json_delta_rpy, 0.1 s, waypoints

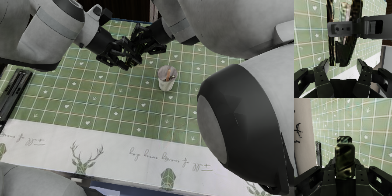R 507 140 179, -6 70 -71, 4 -71 -70, 28. L 439 138 187, 3 -71 -71, 3 -71 71, 56. Camera 6 -5 812, 45 10 -89, 20 -98 0

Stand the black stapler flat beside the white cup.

{"right": {"position": {"x": -2.5, "y": -0.9, "z": 1.6}, "rotation": {"roll": 0.1, "pitch": 0.2, "yaw": 0.2}, "grip": 0.00}, "left": {"position": {"x": -4.1, "y": 5.3, "z": 2.8}, "rotation": {"roll": 0.3, "pitch": 0.4, "yaw": 0.1}}}
